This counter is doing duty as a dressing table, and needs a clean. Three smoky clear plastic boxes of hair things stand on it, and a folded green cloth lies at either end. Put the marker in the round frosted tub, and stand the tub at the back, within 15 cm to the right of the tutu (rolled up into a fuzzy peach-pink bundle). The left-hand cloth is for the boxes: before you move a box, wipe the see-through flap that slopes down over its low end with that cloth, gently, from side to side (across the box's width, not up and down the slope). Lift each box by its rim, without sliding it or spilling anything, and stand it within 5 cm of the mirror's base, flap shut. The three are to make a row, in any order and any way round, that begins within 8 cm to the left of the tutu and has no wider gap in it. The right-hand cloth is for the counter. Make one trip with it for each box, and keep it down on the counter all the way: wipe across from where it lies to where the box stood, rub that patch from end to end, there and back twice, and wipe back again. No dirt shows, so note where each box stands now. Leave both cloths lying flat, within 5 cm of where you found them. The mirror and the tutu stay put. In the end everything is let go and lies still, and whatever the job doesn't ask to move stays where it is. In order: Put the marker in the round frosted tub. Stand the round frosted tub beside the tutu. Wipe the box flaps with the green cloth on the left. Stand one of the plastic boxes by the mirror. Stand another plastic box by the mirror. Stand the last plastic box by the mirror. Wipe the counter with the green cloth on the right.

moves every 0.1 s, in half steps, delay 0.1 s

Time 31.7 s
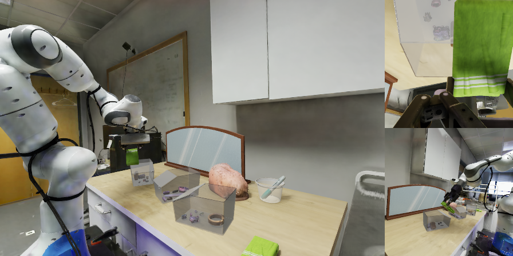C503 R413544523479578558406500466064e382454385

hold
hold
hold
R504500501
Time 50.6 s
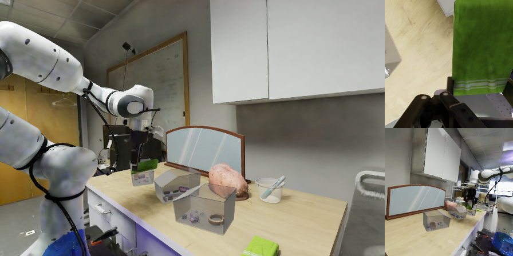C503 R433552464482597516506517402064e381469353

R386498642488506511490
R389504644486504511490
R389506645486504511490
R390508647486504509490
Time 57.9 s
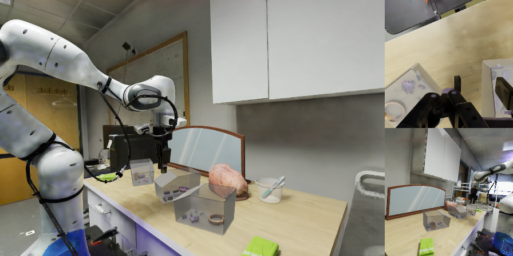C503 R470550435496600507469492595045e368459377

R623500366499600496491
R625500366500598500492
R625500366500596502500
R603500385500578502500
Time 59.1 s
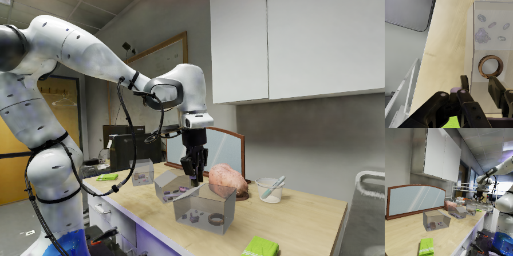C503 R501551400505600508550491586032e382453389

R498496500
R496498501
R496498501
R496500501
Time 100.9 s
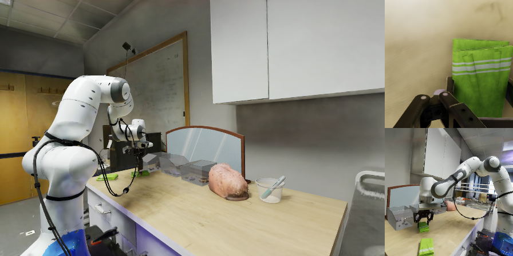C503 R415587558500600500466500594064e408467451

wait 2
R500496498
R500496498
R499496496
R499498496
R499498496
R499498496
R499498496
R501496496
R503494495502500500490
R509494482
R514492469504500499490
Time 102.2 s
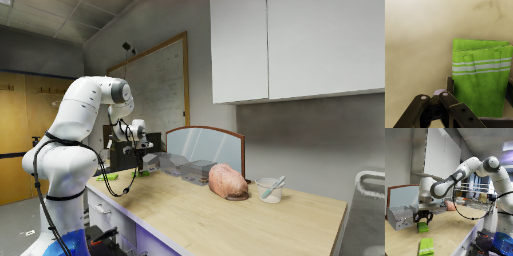C503 R415588559500600500467500594064e408467451

R521494443
R527496425
R530498410507498503490
R532498399507498503490
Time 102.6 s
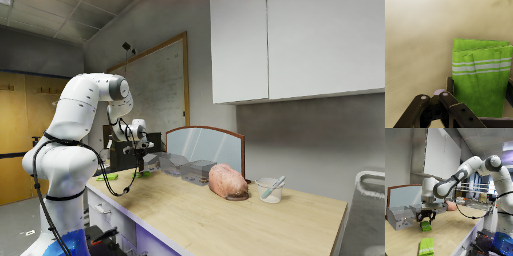C503 R419587551501600499468501595064e407464447

R531498395505496503490
R531496393505496503490
R529496394507496503490
R529496394507496503490
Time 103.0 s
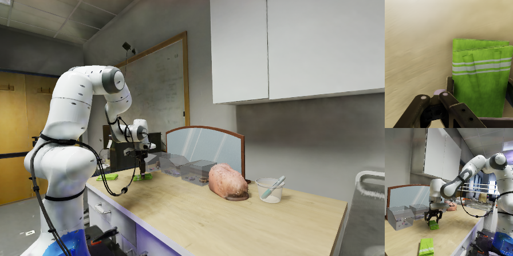C503 R424588537501600499468501595064e406459438

R529496392507496503490
R531496392504496501490
R528498398
R525498405
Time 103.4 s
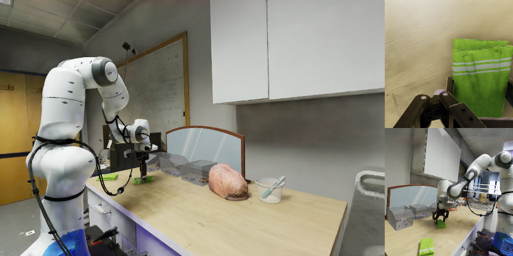C503 R429588522500600498468502595064e403455429

R514500430504496501490
R506502452502496502490
R494502493
R485504526
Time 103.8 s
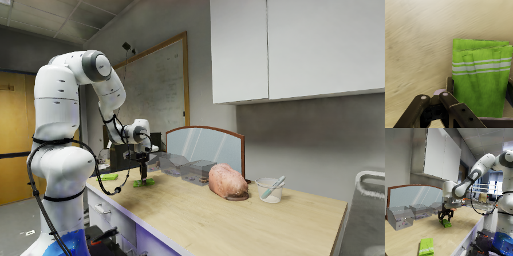C503 R430588514501600497468503595064e401454424

R477504556502496502490
R470504582
R465508597
R466514603
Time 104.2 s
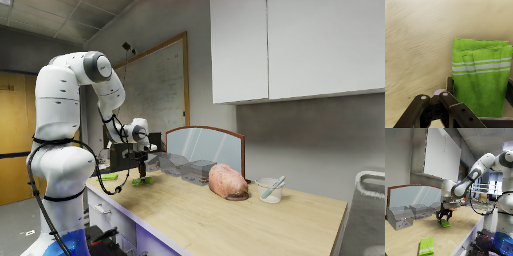C503 R427587520501600499466501594064e401454426

R469516605
R471518606
R471516608
R471516608
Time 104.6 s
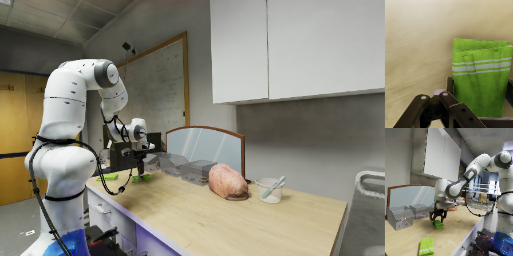C503 R422587533501600499466501594064e404457435

R470514610
R470512612
R477508597502502502490
R484506583
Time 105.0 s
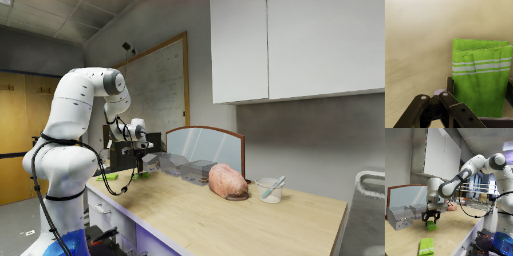C503 R418587547501600499466501594064e406462443

R499506543504502501490
R510504510504502501490
R521504473
R529504445
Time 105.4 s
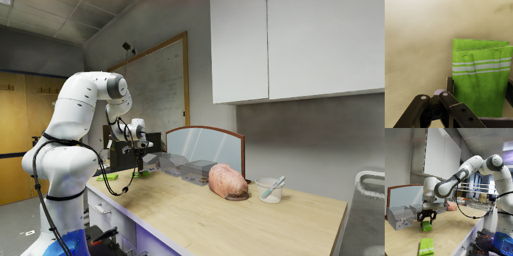C503 R417587552501600500466500594064e406464446

R535504421
R535500405
R532496397505496503490
R530494396507496503490
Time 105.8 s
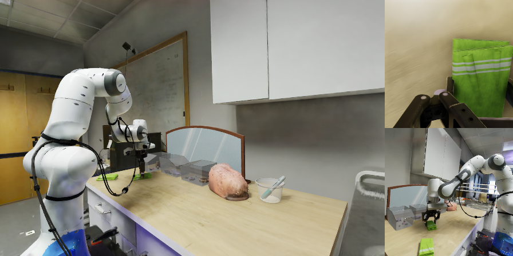C503 R422588541501600499468501595064e406461441

R529494394507496503490
R529496394507496503490
R529498394505496503490
R529498394504496501490
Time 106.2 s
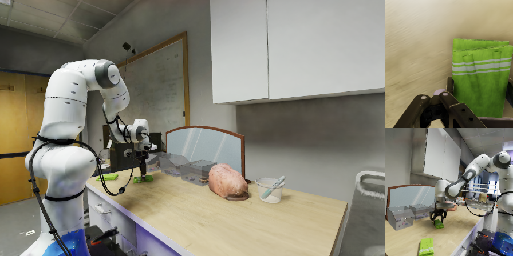C503 R427588529500600499468501595064e404457433

R527498403504496501490
R525496411506496501490
R518498427506496501490
R515498442506496501490
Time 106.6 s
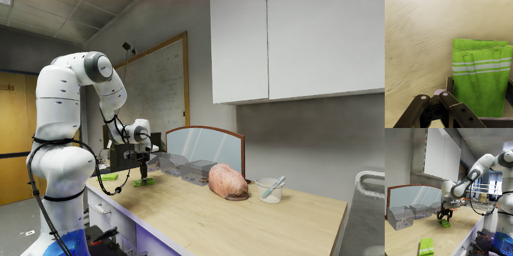C503 R431588514500600498468502595064e401454424

R509498463506496501490
R504498481506496501490
R504498491506496501490
R504498497506496501490
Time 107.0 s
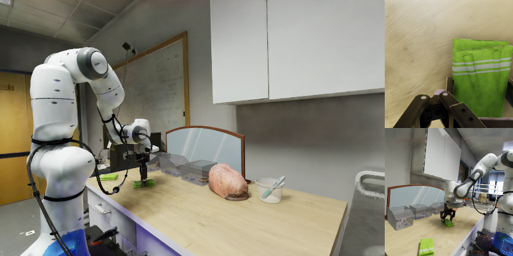C503 R432588510500600497467503595064e400453421

R504500497506496501490
R504500497506498501490
R504500497
hold
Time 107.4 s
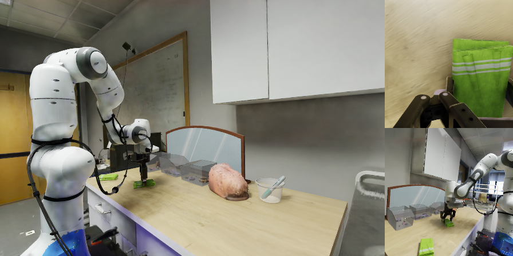C503 R432588510500600499467501594064e399453420

hold
hold
hold
hold
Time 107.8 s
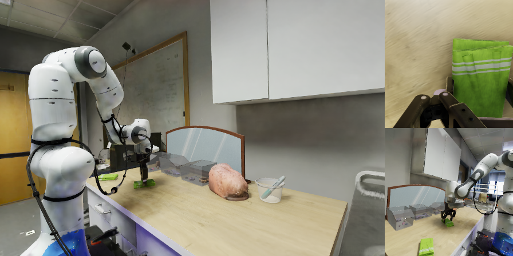C503 R432588509500600500466500594064e399452419

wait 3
R504500497
R509500494
R520500479500498500490
R531500463
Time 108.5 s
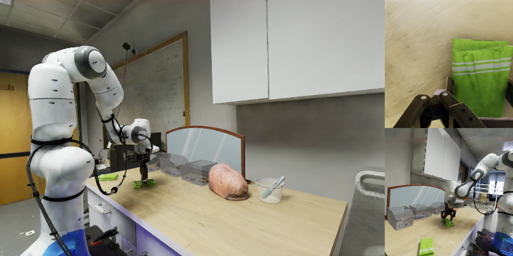C503 R433588509500600500467500594064e399452419

R549500439
R561498422
R567496409
R569496400500498498490
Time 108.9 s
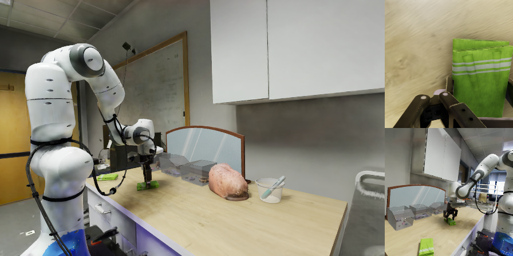C503 R440588501500600500466500594064e399452416

R567498398
R565496399
R567498398
R567498398500496498490
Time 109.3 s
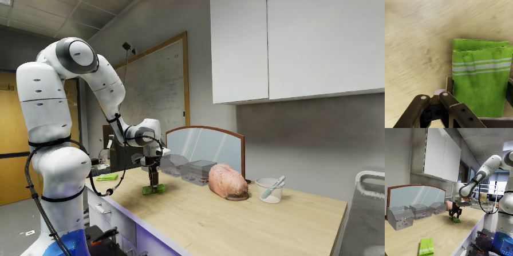C503 R452588485499600500466500594064e397451409

R569498400
R571498400
R571500398
R571498400
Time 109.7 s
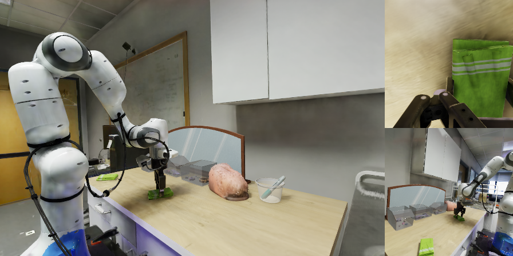C503 R461588472499600500466499594064e396451405

R569498400
R570498402
R570500402
R570500402
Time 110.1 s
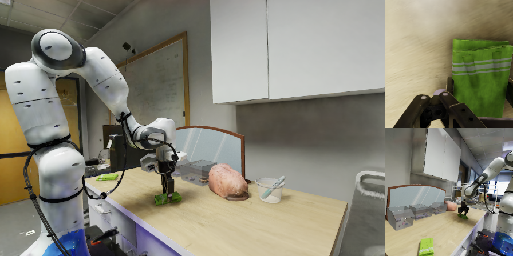C503 R471588457499600501466499594064e396451402

R572500403
R574500403
R576500403496498501490
R580500404
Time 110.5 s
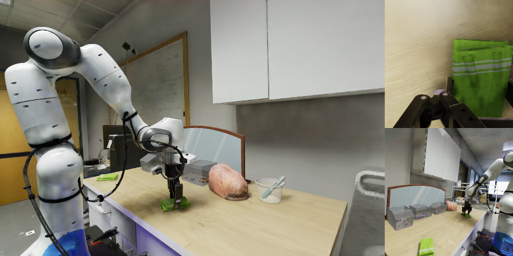C503 R480588443500600502466498594064e397451400

R584504403
R586506403495498503490
R586508401495498503490
R586510401495498503490
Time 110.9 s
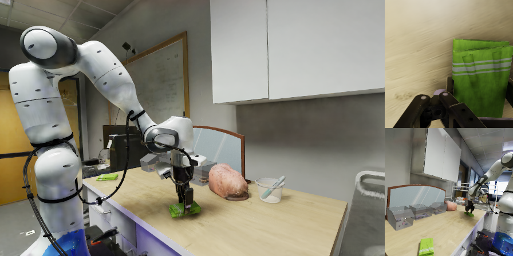C503 R490587429501600503466498594064e400451399

R584510401495500505490
R584510403495500505490
R584510403495500507490
R584510403495500507490
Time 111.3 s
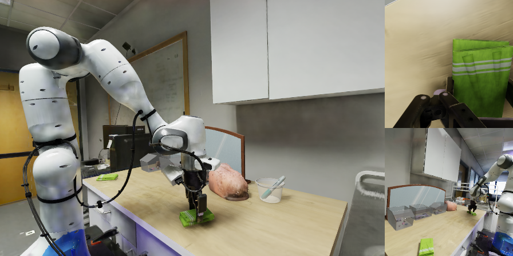C503 R502587414502600503467497594064e407452400

R584510403495498507490
R586512401495498507490
R586512401495498507490
R585512399495498507490
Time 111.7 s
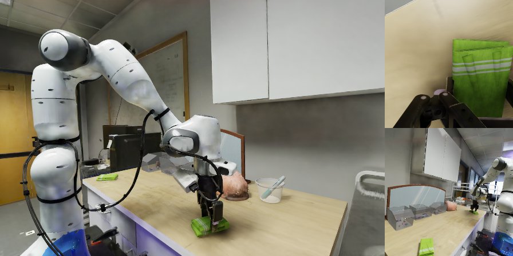C503 R511587402502600504467497594064e414453402

R585512399493498507490
R585512399493498507490
R587512398493498507490
R589510398495498507490
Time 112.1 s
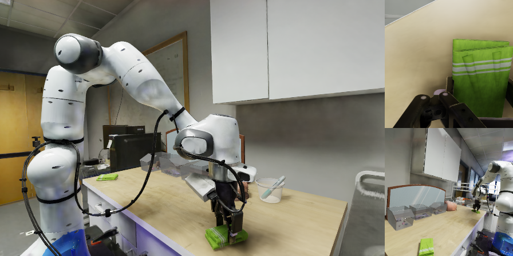C503 R523587386501600504468497595064e425457404

R586508405493496506490
R582506412493494504490
R566506443491486504490
R552504473491480504490
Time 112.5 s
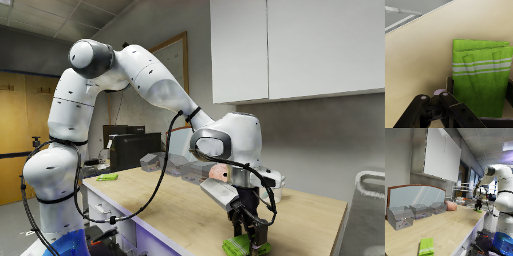C503 R533587373502600502466499594064e433461404

R530504516493466504490
R514504546493456504490
R499504576493446504490
R488502592493438504490
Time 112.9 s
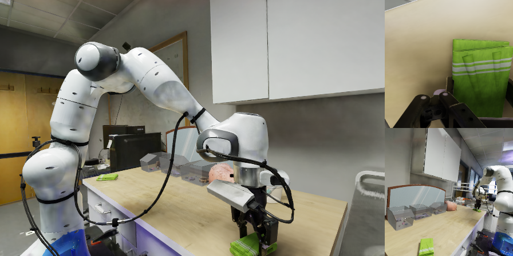C503 R535587377502600501452500588064e435462405

R478500603495434503490
R470496604494434501490
R463496596496442499490
R459496586496448499490
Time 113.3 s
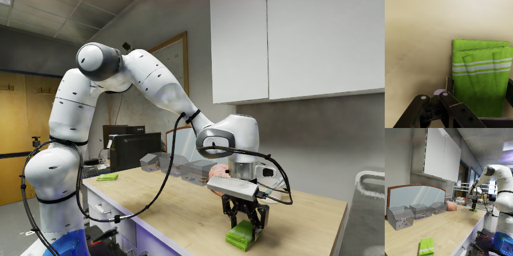C503 R533588395500600501425500566064e432460408

R449496572495462497490
R441496559495472497490
R429494551495482497490
R418496548496490499490
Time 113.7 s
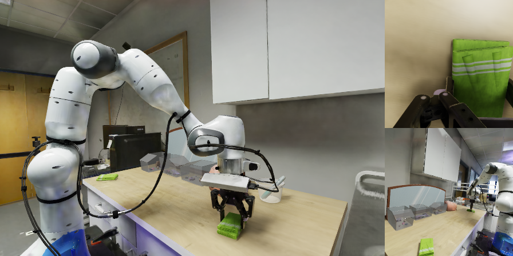C503 R526588406501600501415500553064e426458408

R412496547496496499490
R406496550
R405496552
R405496552
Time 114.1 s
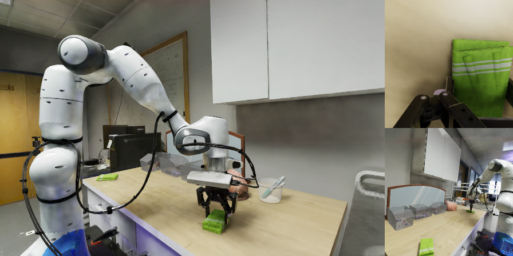C503 R514588413500600500413500550064e417454406

R405496552
R405496552
R405498552
R405498552500504498490
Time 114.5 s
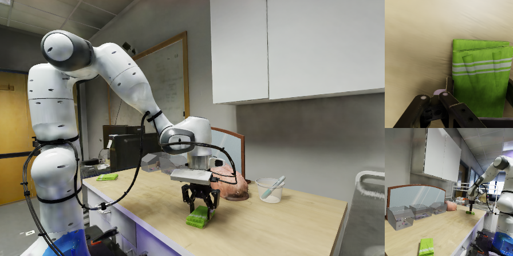C503 R501588421500600500413500550064e408452403

R410498547
R419498541
R435498532498504500490
R450496525
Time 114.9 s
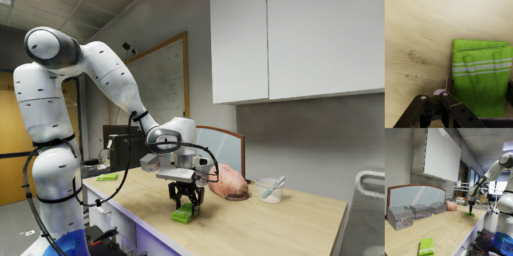C503 R490588427500600501413499550064e400451400

R470496514
R483496508
R492496502
R498496500
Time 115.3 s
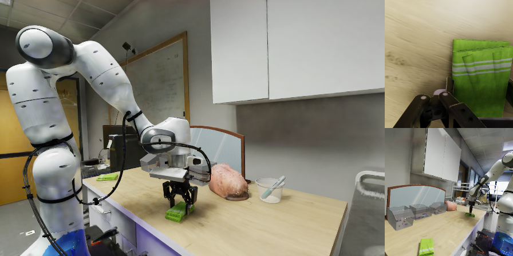C503 R485588429499600502414499550064e396451399

hold
hold
hold
hold
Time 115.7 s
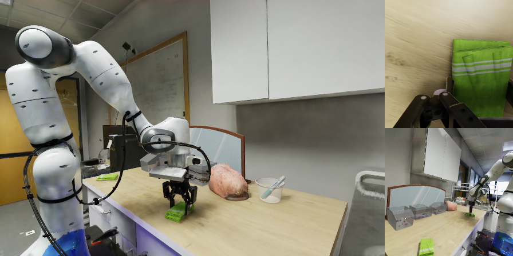C503 R485588429500600500414500551064e396451399

hold
hold
R501500496
R505502493
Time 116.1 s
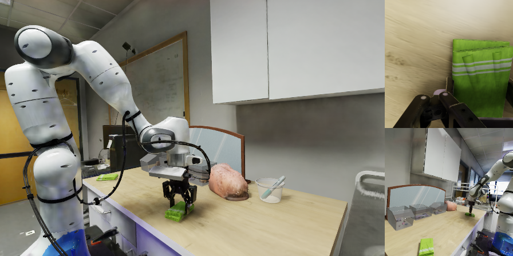C503 R485588429500600500414500552064e396451398

R520502486
R532504479
R555504468500496502490
R572506461
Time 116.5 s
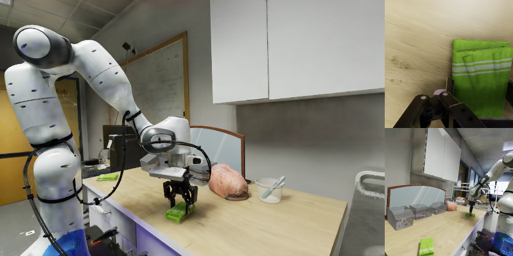C503 R487587427501600501415500553064e397451398

R586512454499494504490
R594516450499496504490
R598518449499496506490
R600520449501496506490
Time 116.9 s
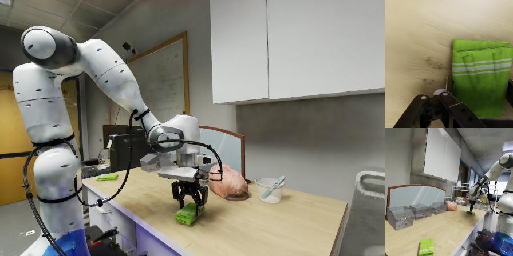C503 R497586420501600501415500553064e403451400

R600520449501496506490
R602520448501496504490
R604520448499496504490
R606520448499494504490
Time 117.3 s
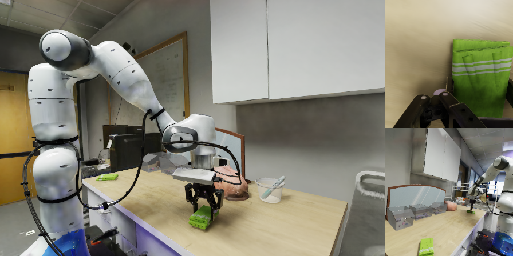C503 R508586414500600501416499554064e412453403

R602518450498494502490
R599518453498494500490
R575516468498494500490
R553516481498494498490
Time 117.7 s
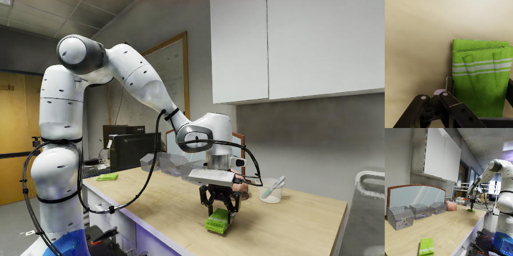C503 R522586406501600499415501553064e420455407

R515516505500494500490
R486514521500494500490
R459514537502494500490
R434514548502494500490
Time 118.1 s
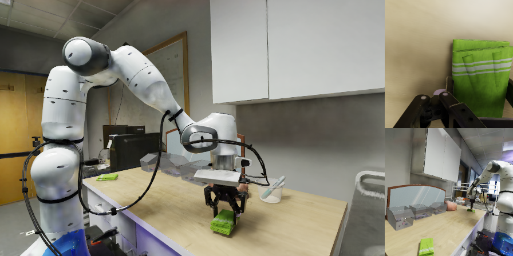C503 R523586406501600498415502553064e422456408

R418510556
R412504557
R410502557503500495490
R410500557503500493490
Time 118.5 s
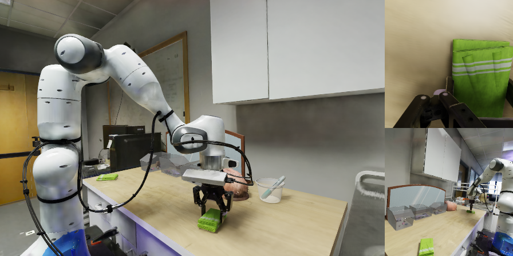C503 R512588413499600498414500551064e416454406

R409502556503500495490
R407502556505500495490
R411502555505500495490
R415502552505500495490
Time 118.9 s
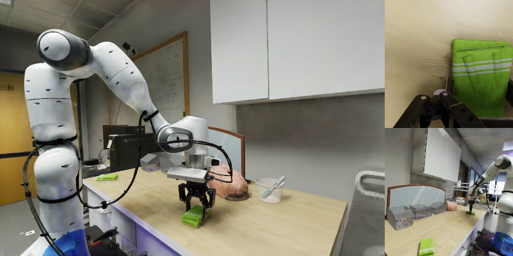C503 R497588422498600498414499551064e406452402

R433502540
R452504526504500497490
R489504504
R520504488
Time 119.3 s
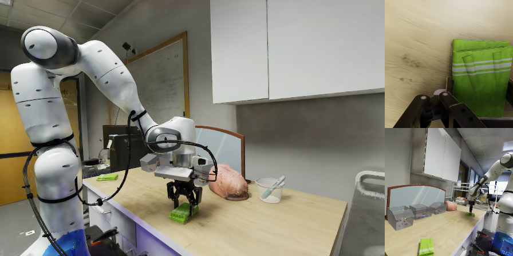C503 R488588426498600499414498551064e400451399

R550506473
R573506460
R592510450
R601514446502496500490
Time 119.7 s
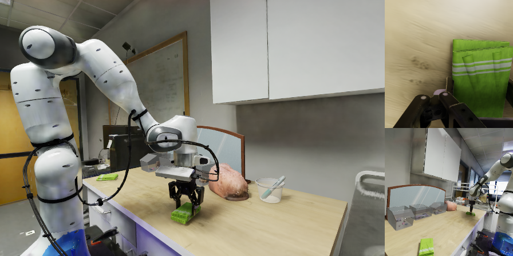C503 R493586422499600500415499553064e402451399

R603518446
R606522448
R604522448
R604522448499496504490
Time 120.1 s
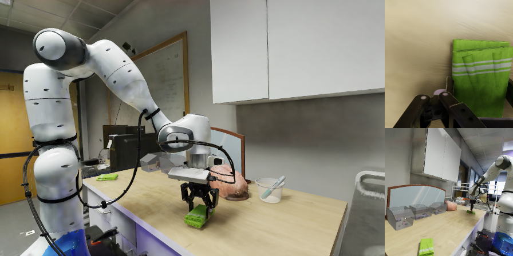C503 R505586416500600501415500553064e409452402

R602522448499496504490
R604520448499496504490
R599520445501494504490
R594520442500494502490
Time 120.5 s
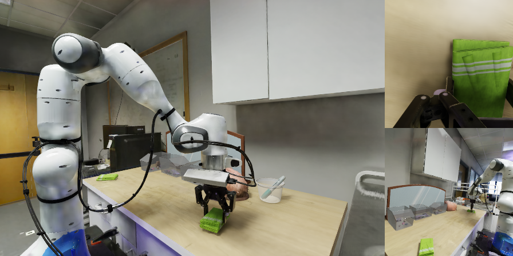C503 R518586407500600500416500554064e419455406

R582522430500492502490
R570522422500494502490
R557522409501494504490
R551522400503494504490
